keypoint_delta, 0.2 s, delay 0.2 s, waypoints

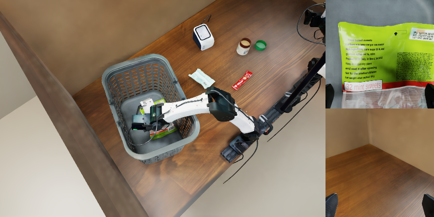R 785 946 1043, 1 18 98, 100 0 -1, 95. L -45 1114 524, -10 83 55, 90 -16 41, 93. Camera 1190, 0 89 46, 100 0 0

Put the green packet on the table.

R501500500493500500502501501 L496520501511498500505508496
